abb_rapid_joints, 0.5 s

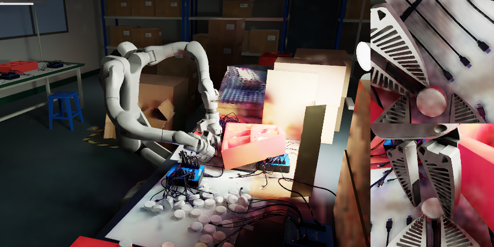R joints -55 -40 -46 -80 22 -10 56, 522 8 26, 12 83 -55, 99 -16 -3, 19. L joints -23 15 138 -94 -32 19 -38, 525 46 27, 14 -4 -99, -74 66 -14, 62. Camera 952 -1672 845, -32 88 -34, 94 34 0
T_ROB_R: MoveAbsJ [-54.7,-40.0,-45.6,-79.6,22.4,-10.0,56.3], vmax, fine, tool0;
T_ROB_R: g_MoveTo 19.2;
T_ROB_L: MoveAbsJ [-22.6,14.8,137.8,-93.8,-32.0,19.2,-38.1], vmax, fine, tool0;
T_ROB_L: g_MoveTo 62.0;

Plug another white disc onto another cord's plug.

T_ROB_R: MoveAbsJ [-55.3,-42.5,-44.7,-81.8,23.3,-10.0,57.3], vmax, fine, tool0;
T_ROB_R: g_MoveTo 20.1;
T_ROB_L: MoveAbsJ [-31.2,17.9,136.7,-102.0,-34.9,21.6,-40.9], vmax, fine, tool0;
T_ROB_L: g_MoveTo 63.8;
